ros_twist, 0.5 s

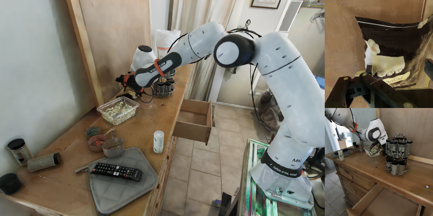R 832 -116 38, 43 -12 -90, 90 20 40, 78. Camera 238 597 515, 38 -76 -54, -88 -48 5

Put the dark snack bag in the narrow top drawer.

twist: {linear: {x: 0.007, y: -0.003, z: -0.021}, angular: {x: 0.00, y: 0.00, z: 0.00}}
gripper: {position: 0.078}
